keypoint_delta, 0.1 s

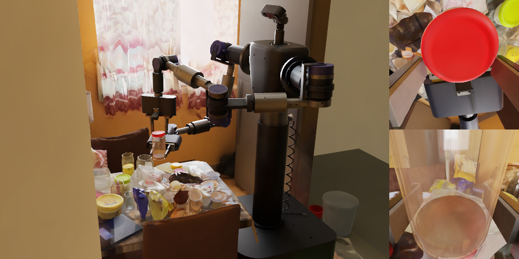R -166 743 1701, -14 7 -99, -99 0 14, 60. L -161 636 1724, 0 100 1, -96 0 29, 58. Camera 932, 0 34 94, 100 0 0

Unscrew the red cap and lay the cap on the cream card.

R500500500490500501510500499 L500495499506500502497500503
